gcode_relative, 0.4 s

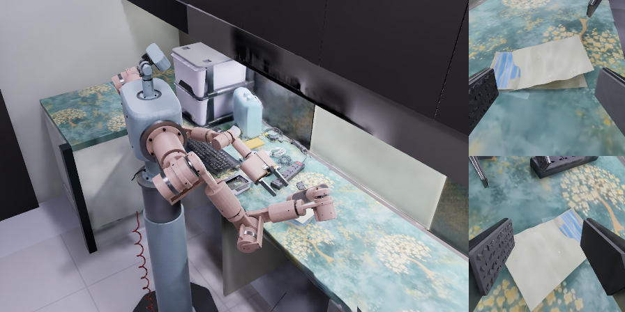R 515 -264 132, 19 71 -67, 98 -9 18, 56. L 487 -146 100, 40 -79 -47, -89 -45 0, 82. Camera -258 -1453 1292, 31 76 -56, 93 -38 0

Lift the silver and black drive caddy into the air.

T1 G91 G1 X-0.2 Y-0.8 Z5.7 A0.0 B0.0 C0.0 S55.5
